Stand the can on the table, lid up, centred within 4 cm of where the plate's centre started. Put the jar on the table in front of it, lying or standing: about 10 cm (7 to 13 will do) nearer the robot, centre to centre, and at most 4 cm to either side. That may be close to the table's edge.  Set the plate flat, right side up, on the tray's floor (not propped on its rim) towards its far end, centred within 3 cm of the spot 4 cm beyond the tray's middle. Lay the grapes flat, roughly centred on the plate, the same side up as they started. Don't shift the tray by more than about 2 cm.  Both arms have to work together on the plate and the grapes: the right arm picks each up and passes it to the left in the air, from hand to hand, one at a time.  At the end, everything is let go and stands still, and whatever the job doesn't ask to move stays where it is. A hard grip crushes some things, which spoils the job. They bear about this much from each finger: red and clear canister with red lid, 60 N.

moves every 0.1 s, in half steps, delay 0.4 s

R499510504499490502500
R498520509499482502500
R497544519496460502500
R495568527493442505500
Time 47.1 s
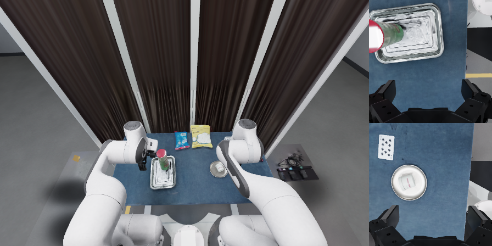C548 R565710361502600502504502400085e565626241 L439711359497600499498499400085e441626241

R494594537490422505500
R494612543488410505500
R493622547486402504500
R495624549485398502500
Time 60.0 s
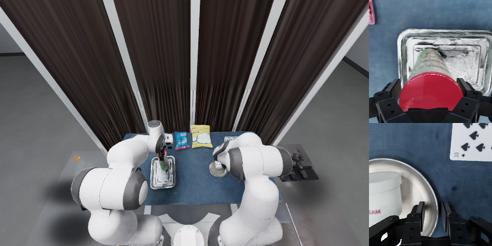C548 R573784384490599501599510494014e563630318 L456745391501600499512499401064e443620292

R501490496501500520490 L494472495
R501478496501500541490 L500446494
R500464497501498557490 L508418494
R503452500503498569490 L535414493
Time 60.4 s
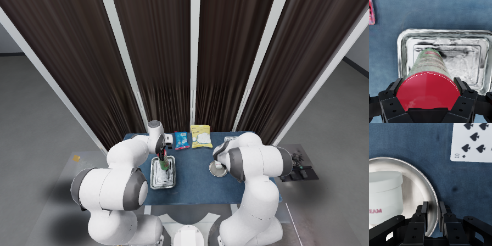C548 R573784384489599501599511494012e564630318 L456745391501600500512500401064e443620291

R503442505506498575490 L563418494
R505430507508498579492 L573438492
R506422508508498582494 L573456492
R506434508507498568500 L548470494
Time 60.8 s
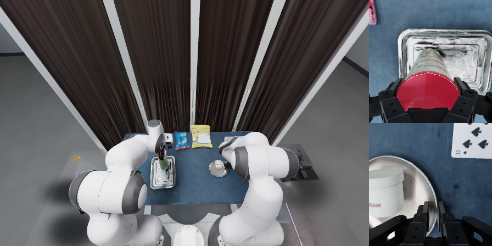C548 R573782383467594501594533493008e570630317 L456740391500600500512500401064e443619288

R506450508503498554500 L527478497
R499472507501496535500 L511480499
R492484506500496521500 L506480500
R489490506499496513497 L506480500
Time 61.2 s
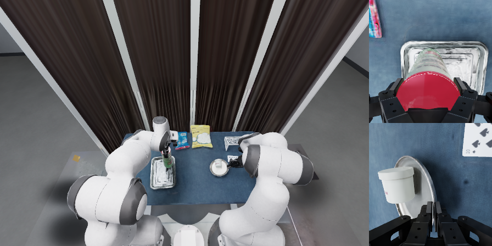C548 R575771383434575505575566495003e579631316 L466734390500600502511502401064e444619284

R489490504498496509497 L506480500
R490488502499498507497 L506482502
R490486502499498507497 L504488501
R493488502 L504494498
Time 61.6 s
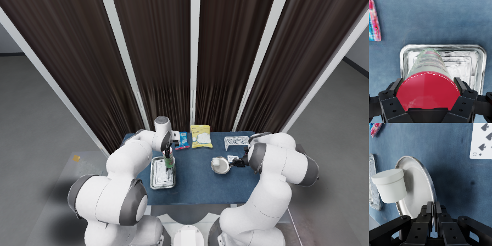C548 R576769383425566506566575496003e584633318 L467734389499600501511501401064e444619284

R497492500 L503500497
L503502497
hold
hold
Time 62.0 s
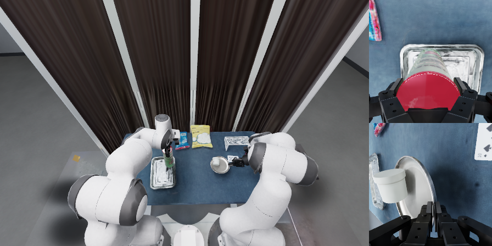C548 R575768384423564505564577496003e584633318 L467732390499600500511500401064e444619284

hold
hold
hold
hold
